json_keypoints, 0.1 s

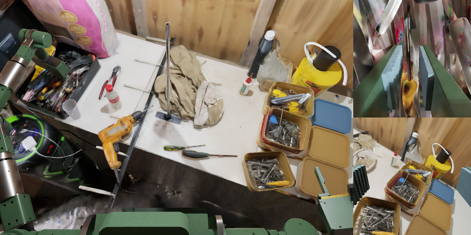R 181 -478 417, 94 -3 -35, 9 -94 32, 86. L 703 478 86, 7 -3 -100, -45 -89 0, 16. Camera 36 -49 1034, 43 -2 -90, 0 -100 2
{"right": {"points": [68.2, -474.7, 459.3, 175.7, -427.8, 400.6, 185.6, -527.7, 434.3]}, "left": {"points": [694.9, 481.2, 206.0, 694.6, 461.5, 86.2, 710.9, 493.8, 86.4]}}

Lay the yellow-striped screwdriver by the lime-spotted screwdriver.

{"left": {"points": [695.8, 481.0, 203.9, 695.4, 462.1, 84.1, 711.4, 493.7, 84.3]}}
